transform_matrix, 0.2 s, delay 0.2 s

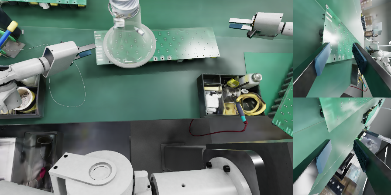R 617 -164 153, 44 75 -49, -6 57 82, 40. L 470 475 134, 55 -71 -44, 9 -47 88, 41. Camera 94 369 809, 25 -16 -96, -5 -99 15
right matrix: -0.894 -0.058 0.444 0.617 0.336 0.569 0.751 -0.164 -0.297 0.820 -0.489 0.153; gripper: 0.040
left matrix: 0.829 0.090 0.552 0.470 0.523 -0.473 -0.709 0.475 0.197 0.876 -0.439 0.134; gripper: 0.041

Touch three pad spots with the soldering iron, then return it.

right matrix: -0.897 -0.051 0.440 0.615 0.334 0.573 0.748 -0.177 -0.290 0.818 -0.497 0.168
left matrix: 0.825 0.117 0.552 0.445 0.542 -0.436 -0.718 0.477 0.157 0.892 -0.423 0.134; gripper: 0.039
